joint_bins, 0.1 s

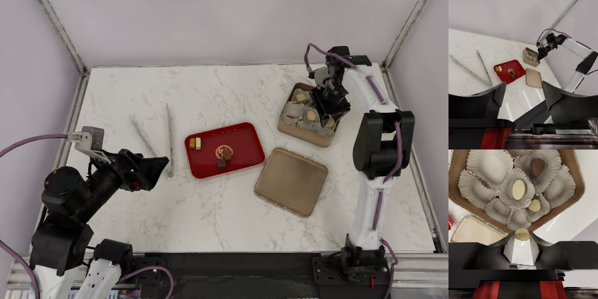R joints 2 125 110 -64 -1 -18, 437 -291 87, 19 4 -98, 35 -94 3, 34. L joints -12 23 45 -30 18 -28, 183 194 312, 85 -51 -13, -38 -78 50, 87. Camera -169 7 955, 50 3 -86, 0 -100 -3

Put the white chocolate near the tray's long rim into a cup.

128 133 127 128 128 128 49 128 128 128 128 128 128 255
